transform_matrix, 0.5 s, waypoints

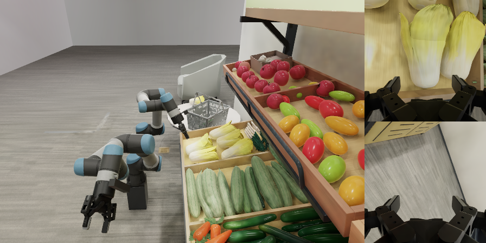R 34 -1162 412, -10 -83 -55, -42 -47 78, 85. L 385 -424 337, 46 -35 -82, -1 -92 39, 85. Camera 304 -1731 1091, 3 90 -44, 100 -4 0
right matrix: 0.903 -0.419 -0.095 0.034 -0.304 -0.467 -0.830 -1.162 0.303 0.779 -0.549 0.412; gripper: 0.085
left matrix: 0.887 -0.007 0.461 0.385 0.174 -0.920 -0.350 -0.424 0.427 0.391 -0.815 0.337; gripper: 0.085

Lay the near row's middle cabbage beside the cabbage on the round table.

right matrix: 0.903 -0.418 -0.095 0.034 -0.304 -0.468 -0.830 -1.162 0.303 0.779 -0.549 0.412
left matrix: 0.888 0.027 0.458 0.434 0.175 -0.942 -0.285 -0.455 0.424 0.334 -0.842 0.259
